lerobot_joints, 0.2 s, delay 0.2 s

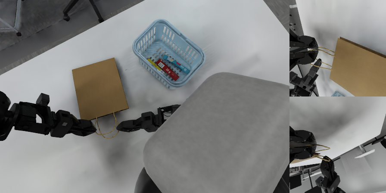R joints 20 -20 35 -113 69 -25 22, 212 152 77, 31 89 -33, 48 16 87, 3. L joints 65 140 14 -84 168 64 1, 255 241 107, -44 -47 -76, 31 -88 37, 3. Camera 161 56 845, 15 -8 -99, -49 -87 0
{"right_j1.pos": 19.6, "right_j2.pos": -19.7, "right_j3.pos": 35.3, "right_j4.pos": -112.8, "right_j5.pos": 68.7, "right_j6.pos": -25.1, "right_j7.pos": 22.4, "right_grip.pos": 3, "left_j1.pos": 64.7, "left_j2.pos": 140.4, "left_j3.pos": 14.4, "left_j4.pos": -84.3, "left_j5.pos": 167.7, "left_j6.pos": 64.3, "left_j7.pos": 0.6, "left_grip.pos": 3}

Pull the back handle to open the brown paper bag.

{"right_j1.pos": 17.5, "right_j2.pos": -21.2, "right_j3.pos": 36.7, "right_j4.pos": -113.2, "right_j5.pos": 65.1, "right_j6.pos": -22.7, "right_j7.pos": 23.2, "right_grip.pos": 0, "left_j1.pos": 58.0, "left_j2.pos": 140.4, "left_j3.pos": 11.4, "left_j4.pos": -89.3, "left_j5.pos": 168.8, "left_j6.pos": 62.4, "left_j7.pos": 1.4, "left_grip.pos": 0}
